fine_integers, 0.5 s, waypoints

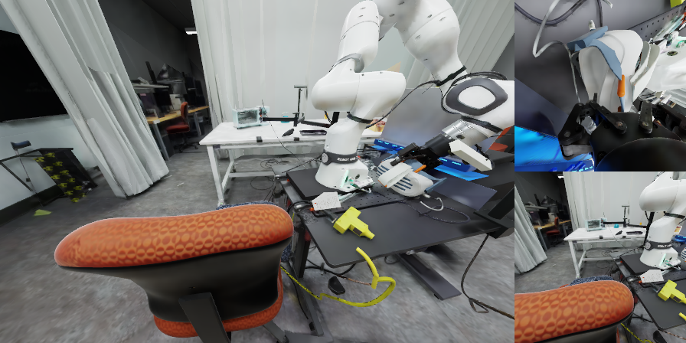R -46 -273 52, 40 38 -83, 25 83 50, 78. Camera -469 408 364, 87 -14 -48, -19 -98 -5
-4626,-27273,5193,5007,26750,6661,7789

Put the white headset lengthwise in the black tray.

3717,-30887,23768,7353,26510,5975,3809
